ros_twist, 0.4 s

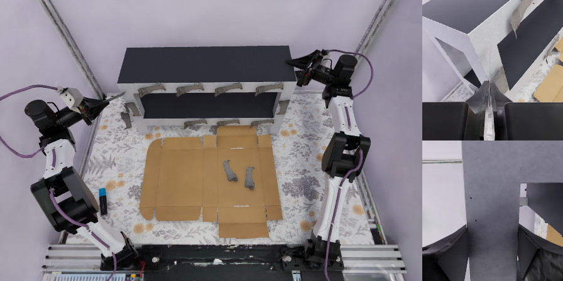R 614 -261 305, 59 81 1, 0 1 -100, 50. L 459 387 307, 66 -75 -1, -73 -64 -24, 2. Camera -113 9 977, 52 2 -85, 0 -100 -2

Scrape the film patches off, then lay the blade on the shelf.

right_twist: {linear: {x: 0.000, y: 0.001, z: 0.000}, angular: {x: 0.00, y: 0.00, z: 0.00}}
right_gripper: {position: 0.008}
left_twist: {linear: {x: 0.044, y: -0.109, z: 0.006}, angular: {x: -0.01, y: -0.01, z: -0.41}}
left_gripper: {position: 0.000}
